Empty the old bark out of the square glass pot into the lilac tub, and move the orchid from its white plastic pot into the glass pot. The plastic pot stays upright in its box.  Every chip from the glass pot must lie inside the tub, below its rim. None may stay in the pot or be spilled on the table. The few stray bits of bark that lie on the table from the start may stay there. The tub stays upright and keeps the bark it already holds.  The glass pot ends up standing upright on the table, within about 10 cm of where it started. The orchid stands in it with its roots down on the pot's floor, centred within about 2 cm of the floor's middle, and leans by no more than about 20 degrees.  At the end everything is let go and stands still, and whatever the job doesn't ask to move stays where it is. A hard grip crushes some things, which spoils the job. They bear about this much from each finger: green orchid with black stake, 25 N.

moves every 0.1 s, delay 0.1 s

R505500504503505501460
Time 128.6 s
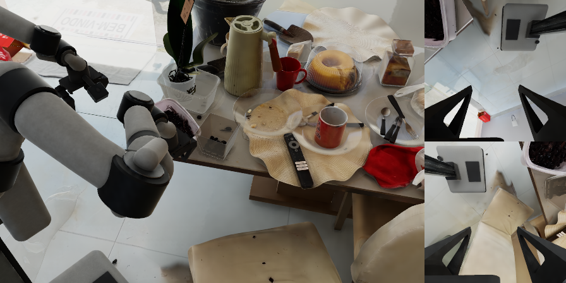C548 R471713418502600500574498567089e469626341 L407716483499600499428499431089e332628487

R510500508505510503460
R517500512508516504465
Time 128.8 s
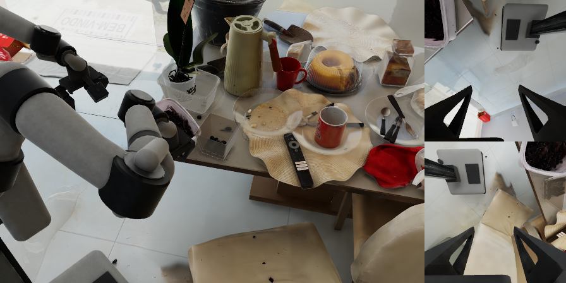C548 R472712420500600504576497565066e469627341 L407716483499600499428499431089e332628487

R521502512510520505485
R524502513511522505500e502504499
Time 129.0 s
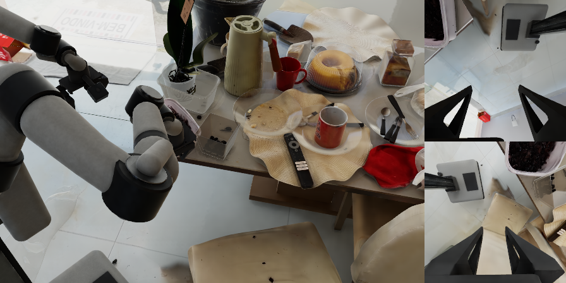C548 R475712424498599511583496555041e470629341 L407716483499600499428499431089e332628487

R524503513511523506500e502504500
R525501517512523506500
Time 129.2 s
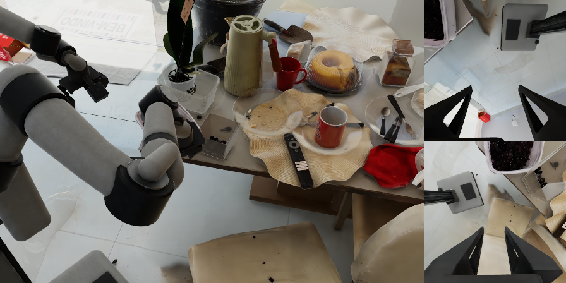C548 R480713425496598518592496540040e470631341 L407716483499600499428499431089e332628487

R527497522514523505500
R526503520513523506500
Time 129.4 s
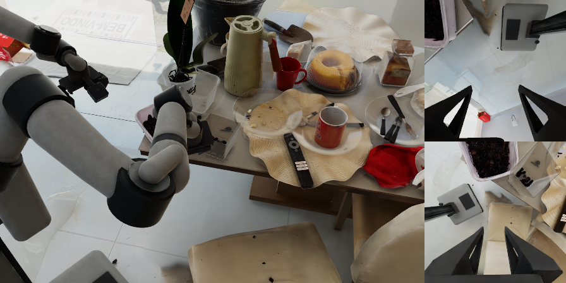C548 R485711430497596529597496525040e471632341 L407716483499600499428499431089e332628487

R527507520512523507500
R531506528513523506500
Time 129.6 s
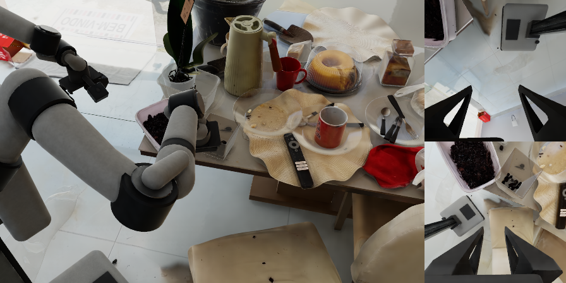C548 R489712433497593536599498512040e472635341 L407716483499600499428499431089e332628487

R533507532514524506500
R534509535513523506500
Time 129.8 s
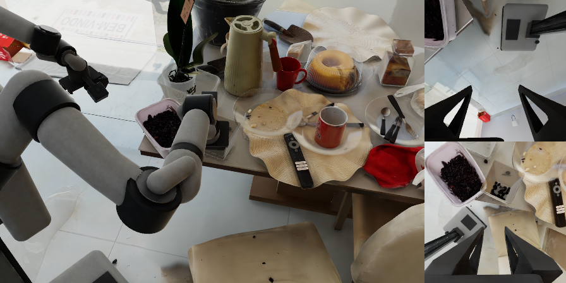C548 R497712440502588547600503492040e473641344 L407716483499600499428499431089e332628487

R535511535512522506500
R529512534511518505500
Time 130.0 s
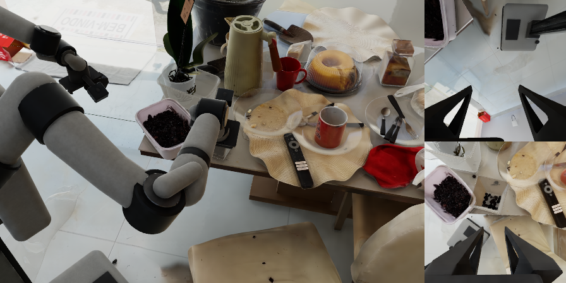C548 R505714447506584554597508476040e474647348 L407716483499600499428499431089e332628487

R523513531510515505500
R514514523506510504500
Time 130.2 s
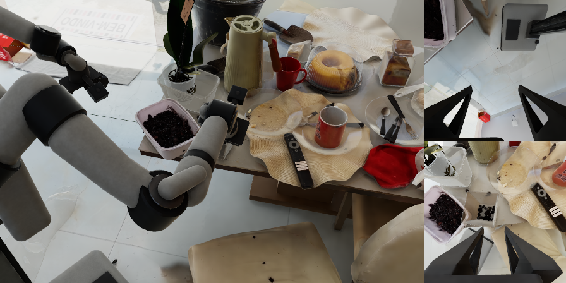C548 R511716453511580559593513466040e474653353 L407716483499600499428499431089e332628487

R510512517503506502500
R506506509502503500500
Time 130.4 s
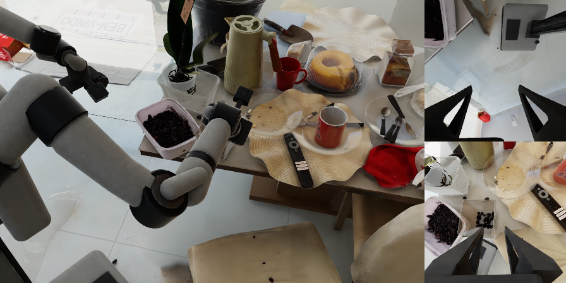C548 R513719458512578561590517461040e474657357 L407716483499600499428499431089e332628487

R505501503
R505499498
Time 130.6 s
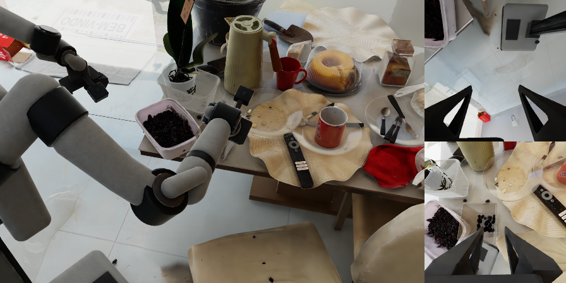C548 R513720460512578562590519460040e474659358 L407716483499600499428499431089e332628487

R505499498
R505499498
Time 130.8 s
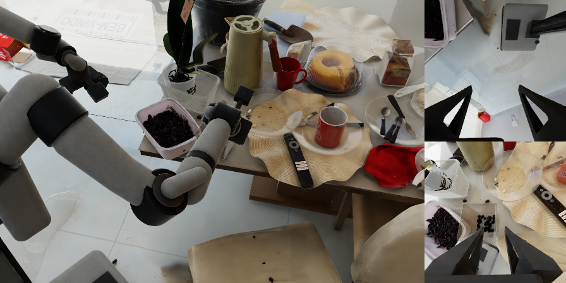C548 R513720460512577562590518460040e474659358 L407716483499600499428499431089e332628487

R504499498
R503500498
R502501498
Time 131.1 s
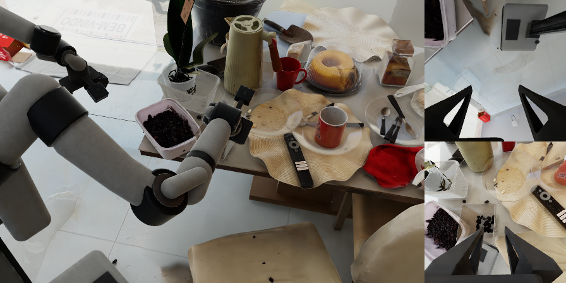C548 R514720460513577562590518459040e474659358 L407716483499600499428499431089e332628487

hold
hold
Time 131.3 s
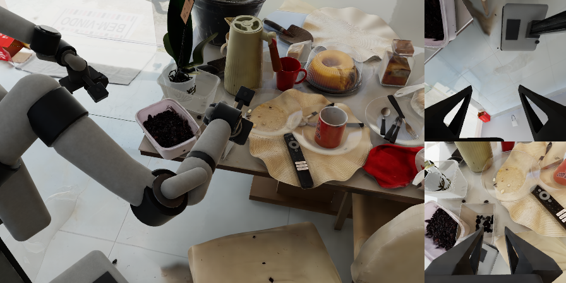C548 R514720460513577562589518459040e474659358 L407716483499600499428499431089e332628487

hold
R501510505500502500500
R502521510500503500500
R499529514500503501500
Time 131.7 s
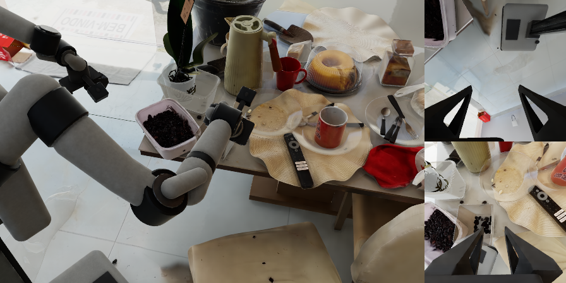C548 R515721460515577562589517458040e473660359 L407716483499600499428499431089e332628487

R496530517500502502500
R497522516
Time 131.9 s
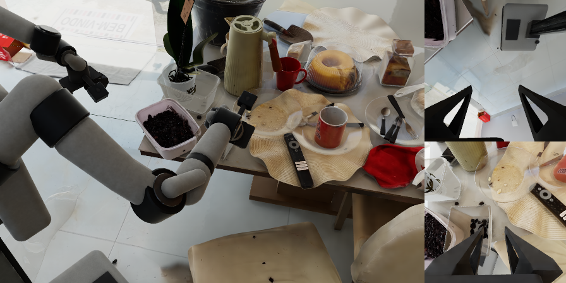C548 R517728462517577561588516455040e472664363 L407716483499600499428499431089e332628487

R496516515
R495508510501499501460
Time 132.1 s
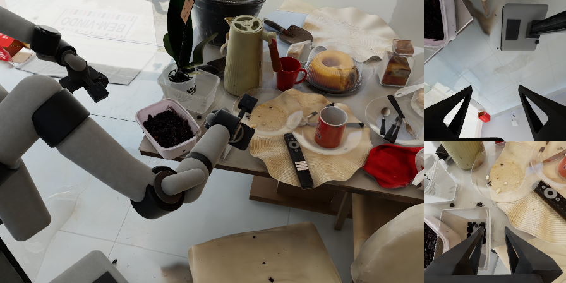C548 R517732465518578561587517453040e472666367 L407716483499600499428499431089e332628487

R495503506500499501460
R495501503500499501474
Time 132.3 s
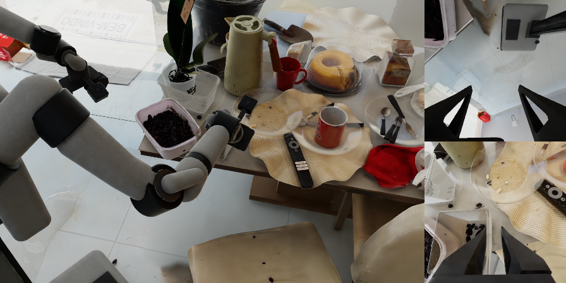C548 R517733466517577561587517453016e471667368 L407716483499600499428499431089e332628487

R496501501500499501494
R495501501
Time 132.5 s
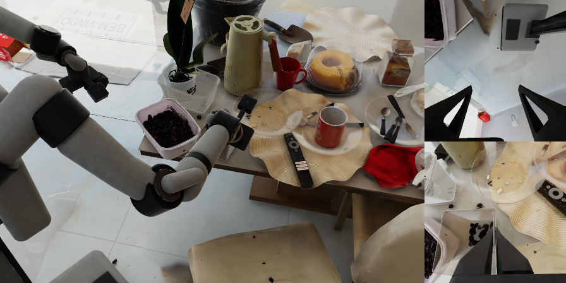C548 R517733466517577561587517453003e471667368 L407716483499600499428499431089e332628487

R496501501
R497501501
R497496501
R497491501
R497480500
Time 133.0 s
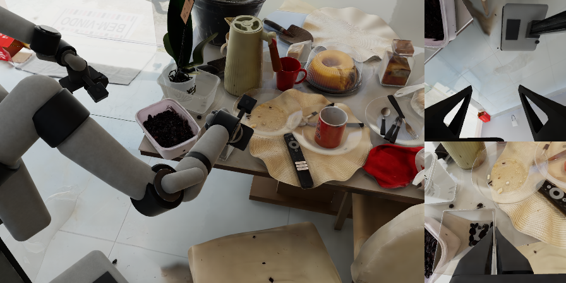C548 R516733466516578561587518454003e471667368 L407716483499600499428499431089e332628487

R501468501
R505455504
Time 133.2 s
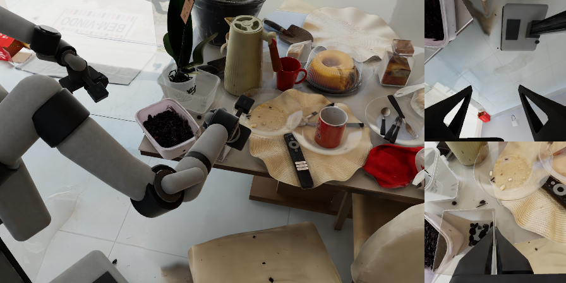C548 R514732465514579559587519454003e472666367 L407716483499600499428499431089e332628487

R508448506502500498497
R508452506503500497497
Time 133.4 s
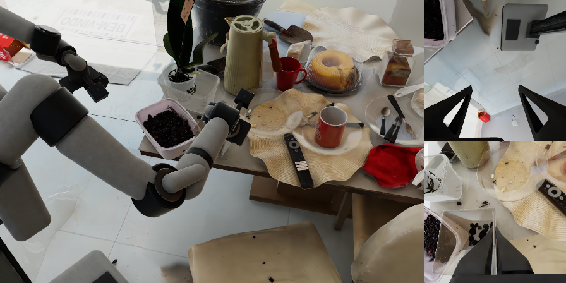C548 R514725465514580559587519454003e473663366 L407716483499600499428499431089e332628487

R507459504502501498497
R505476502
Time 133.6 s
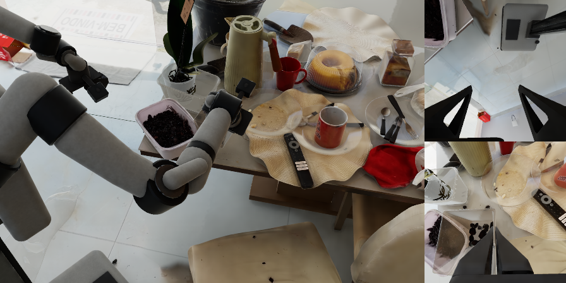C548 R514719466515579560587518455003e474661365 L407716483499600499428499431089e332628487

R505486502
R504490503
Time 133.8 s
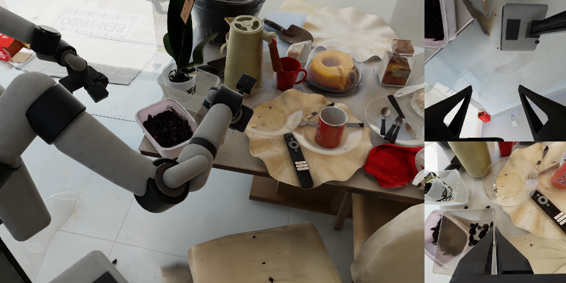C548 R515715465515579559587518454003e474659365 L407716483499600499428499431089e332628487

R504490503
R504491503
R504490504
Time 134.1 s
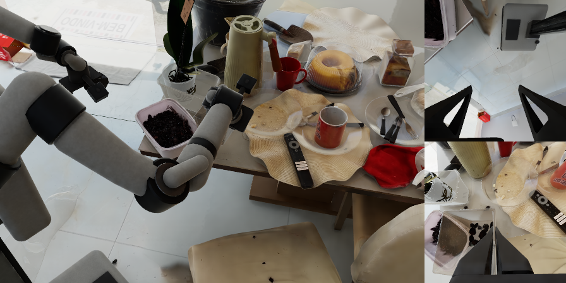C548 R515715465515579559587518454003e474659365 L407716483499600499428499431089e332628487

R503492503
R502494502
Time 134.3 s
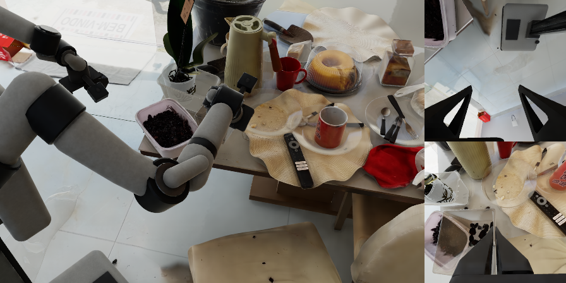C548 R515714466515579559587518454003e474659365 L407716483499600499428499431089e332628487

R501497501
R502498501
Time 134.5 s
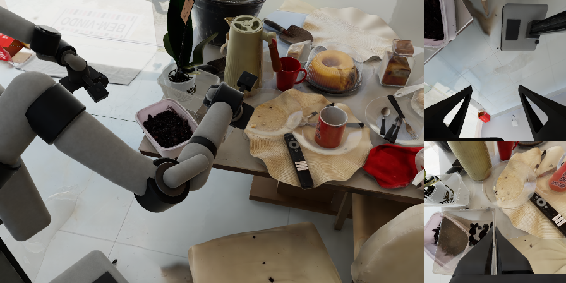C548 R515713466515579560587518454003e474659365 L407716483499600499428499431089e332628487

R501498501
hold
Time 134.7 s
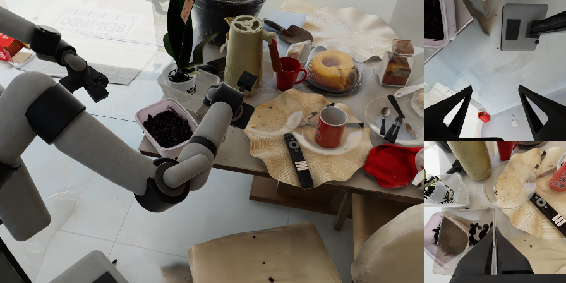C548 R515713466516579560587518454003e474659365 L407716483499600499428499431089e332628487

hold
hold
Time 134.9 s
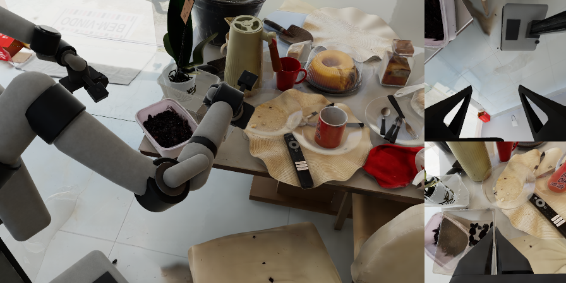C548 R516713466516578560587518454003e474659365 L407716483499600499428499431089e332628487

hold
R498499503498495497497
R497496507496491493497
R492494512492485489497
